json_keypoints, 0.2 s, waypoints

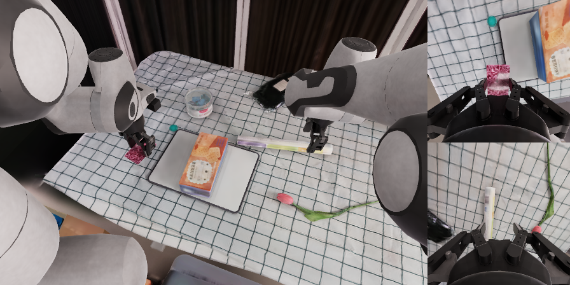R 596 -44 109, 0 6 -100, -94 -35 -2, 68. L 380 407 96, 0 -1 -100, -18 -98 1, 52. Camera -3 0 795, 55 24 -80, 40 -92 -1
{"right": {"points": [596.4, -51.1, 228.6, 637.4, -28.7, 109.7, 555.1, -59.4, 108.0]}, "left": {"points": [380.0, 408.4, 215.5, 374.1, 371.9, 95.8, 386.7, 443.0, 95.3]}}

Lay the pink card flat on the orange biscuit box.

{"right": {"points": [615.8, -7.2, 223.9, 657.3, 6.1, 103.7, 572.8, -18.9, 104.0]}, "left": {"points": [389.8, 363.1, 232.5, 387.7, 346.3, 112.6, 390.9, 378.9, 112.5]}}
